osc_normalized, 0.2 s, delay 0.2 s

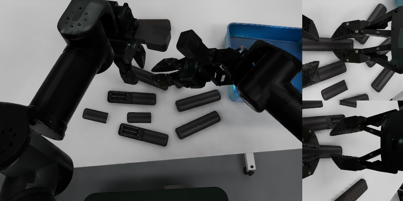R 514 68 49, 26 62 -74, 92 -38 0, 15. L 516 114 46, -15 -35 -92, -92 38 1, 43. Camera 161 220 872, 31 -16 -94, -6 -99 14

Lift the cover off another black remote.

[0.000, 0.000, 0.000, 0.000, 0.000, 0.000, 0.70, -0.008, 0.008, 0.001, 0.000, 0.000, 0.000, 0.06]
